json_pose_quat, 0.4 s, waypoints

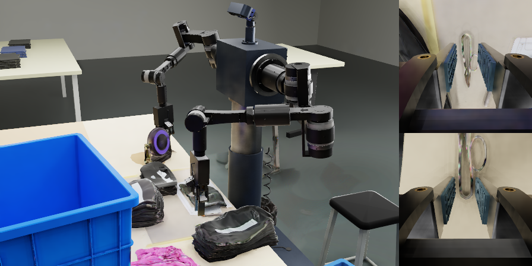R 280 -349 22, -5 -1 -100, 93 35 -5, 24. L 370 406 71, 0 0 -100, -4 -100 0, 25. Camera 851 1742 872, -32 -88 -34, -94 34 0
{"right": {"position": [0.280, -0.349, 0.022], "rotation": [0.015, -0.568, -0.823, 0.019], "gripper": 0.024}, "left": {"position": [0.370, 0.406, 0.071], "rotation": [0.000, 1.000, -0.019, 0.000], "gripper": 0.025}}

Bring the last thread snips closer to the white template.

{"right": {"position": [0.280, -0.349, 0.018], "rotation": [0.016, -0.570, -0.821, 0.021], "gripper": 0.000}, "left": {"position": [0.370, 0.406, 0.070], "rotation": [-0.004, 1.000, -0.018, -0.002], "gripper": 0.026}}
